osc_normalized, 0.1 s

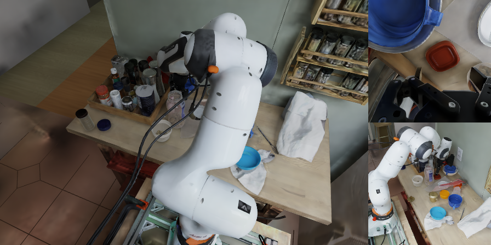R 547 296 59, -15 14 -98, -65 -76 -1, 87. Camera -202 -32 854, 60 22 -77, 35 -94 0

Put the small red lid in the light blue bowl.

[-0.003, 0.002, -0.033, -0.002, -0.006, 0.004, -1.00]
